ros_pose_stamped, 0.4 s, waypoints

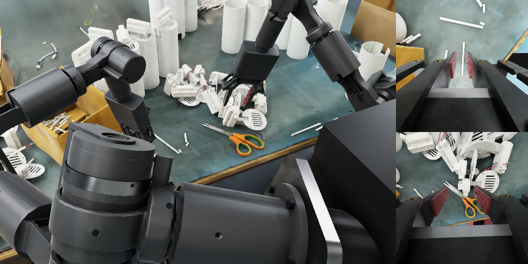R 517 -42 116, 27 11 -96, -30 -93 -19, 56. L 503 252 58, 10 -17 -98, -86 -52 0, 20. Camera -212 421 817, 65 -30 -69, -42 -91 0
right_pose: {position: {x: 0.5168, y: -0.0416, z: 0.1164}, orientation: {x: -0.975, y: 0.165, z: -0.124, w: 0.079}}
right_gripper: {position: 0.0558}
left_pose: {position: {x: 0.5029, y: 0.2524, z: 0.0580}, orientation: {x: 0.866, y: -0.490, z: 0.089, w: 0.051}}
left_gripper: {position: 0.0205}

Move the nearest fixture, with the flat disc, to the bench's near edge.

right_pose: {position: {x: 0.5304, y: -0.0389, z: 0.0675}, orientation: {x: -0.976, y: 0.165, z: -0.123, w: 0.072}}
right_gripper: {position: 0.0576}
left_pose: {position: {x: 0.5029, y: 0.2524, z: 0.0579}, orientation: {x: 0.866, y: -0.490, z: 0.090, w: 0.052}}
left_gripper: {position: 0.0218}
